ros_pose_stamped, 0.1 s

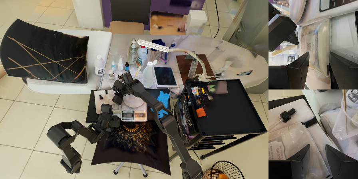R 470 145 52, 27 64 -72, 95 -28 11, 26. L 331 157 41, 88 -16 -45, -46 -5 -89, 32. Camera -129 0 987, 56 2 -83, 8 -100 3
right_pose: {position: {x: 0.4699, y: 0.1448, z: 0.0519}, orientation: {x: -0.731, y: -0.572, z: -0.326, w: 0.183}}
right_gripper: {position: 0.0263}
left_pose: {position: {x: 0.3311, y: 0.1571, z: 0.0406}, orientation: {x: -0.587, y: 0.615, z: -0.426, w: 0.308}}
left_gripper: {position: 0.0319}

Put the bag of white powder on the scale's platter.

right_pose: {position: {x: 0.4681, y: 0.1461, z: 0.0507}, orientation: {x: -0.731, y: -0.572, z: -0.322, w: 0.187}}
right_gripper: {position: 0.0274}
left_pose: {position: {x: 0.3364, y: 0.1584, z: 0.0449}, orientation: {x: -0.602, y: 0.593, z: -0.443, w: 0.299}}
left_gripper: {position: 0.0322}
